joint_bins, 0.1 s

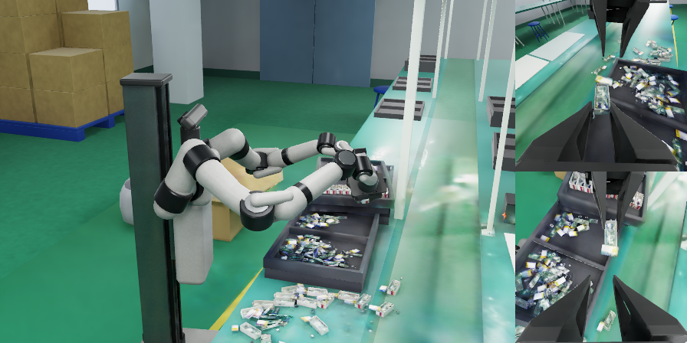R joints -60 30 -36 -97 11 33 -80, 561 23 214, -2 62 -78, 97 19 12, 34. L joints -23 49 1 -116 28 34 -74, 561 139 194, 21 -85 -48, -98 -21 -7, 27. Torso joints 360. Base. Camera 433 -1568 875, -12 93 -34, 99 13 0

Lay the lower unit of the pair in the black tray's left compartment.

130 135 128 125 128 126 128 98 131 133 134 126 130 130 129 47 128 128 128 128
